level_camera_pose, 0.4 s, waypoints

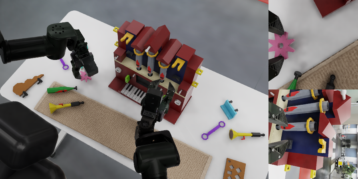R 112 960 566, 33 29 90, 94 0 -35, 34. L -225 1181 739, -1 100 -1, -87 -2 -50, 49. Camera 1204, 0 87 49, 100 0 0
R528740391533529590594500465034 L444795435499600499413498450049

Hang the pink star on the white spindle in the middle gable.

R544752373530545584594500466054 L453777426506596527409516462037
